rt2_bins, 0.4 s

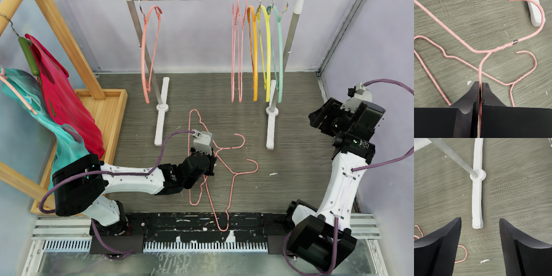R 291 -377 258, 88 2 -47, -16 -93 -34, 49. L 220 -34 111, 77 -47 -43, -41 -88 23, 3. Camera -169 -21 941, 49 1 -87, 0 -100 -1

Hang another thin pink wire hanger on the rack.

0 128 128 128 128 128 128 108 129 128 128 128 128 128 255
